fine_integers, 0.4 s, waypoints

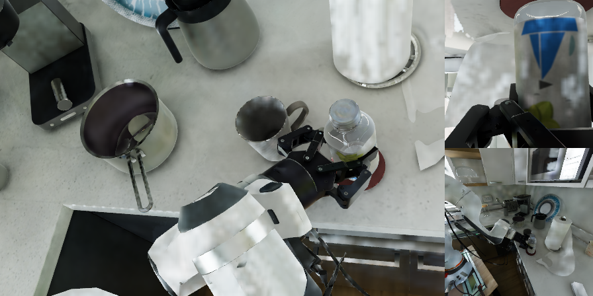R 467 -395 87, 36 -85 -38, 92 39 0, 62. Camera 168 -322 701, 53 17 -83, -28 -89 -35
46685,-39549,8675,11277,16948,-7554,6168

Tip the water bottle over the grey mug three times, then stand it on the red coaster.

46710,-39527,8675,11346,16973,-7574,8700
